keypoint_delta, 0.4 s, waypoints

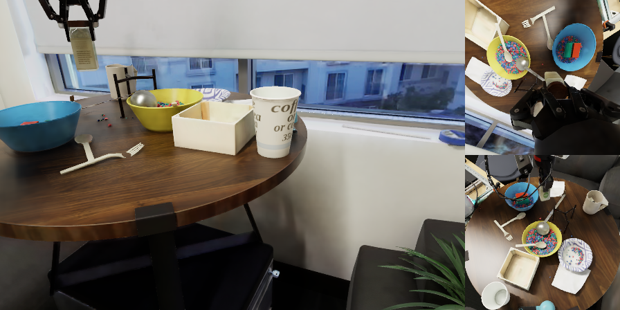R -332 42 725, 0 100 -1, -97 0 -23, 44. Camera 245, -1 42 91, 100 2 0

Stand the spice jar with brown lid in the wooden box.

R661500427462499487540500518
